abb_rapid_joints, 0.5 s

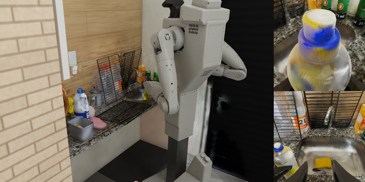R joints 34 -40 10 141 -30 -23 -18, 387 -164 300, 90 31 -32, 33 -95 0, 34. L joints -23 5 -21 -115 -9 23 15, 437 -24 157, 76 -53 -38, -57 -82 0, 58. Torso joints -109. Base. Camera -1157 1264 850, 76 -56 -34, -59 -81 0
T_ROB_R: MoveAbsJ [34.0,-39.5,10.4,140.8,-30.4,-22.7,-18.0], vmax, fine, tool0;
T_ROB_R: g_MoveTo 34.3;
T_ROB_L: MoveAbsJ [-22.6,5.3,-20.5,-114.9,-9.4,23.5,15.3], vmax, fine, tool0;
T_ROB_L: g_MoveTo 58.1;
Set_torso [-109.0];
Set_base [0.0,0.0,0.0];

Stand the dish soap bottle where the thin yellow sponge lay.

T_ROB_R: g_MoveTo 35.3;
T_ROB_L: MoveAbsJ [-22.6,5.2,-20.5,-112.4,-9.5,20.5,14.2], vmax, fine, tool0;
T_ROB_L: g_MoveTo 18.2;
